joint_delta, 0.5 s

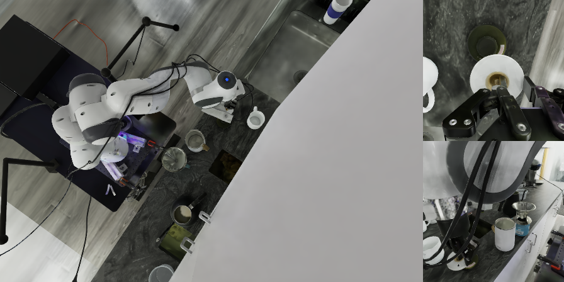R joints 42 16 10 -115 0 130 -49, 362 469 104, -5 1 -100, -99 -17 5, 31. Camera 539 140 1327, -10 13 -99, 83 55 -1

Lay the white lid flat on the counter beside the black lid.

R544661494623432543544469
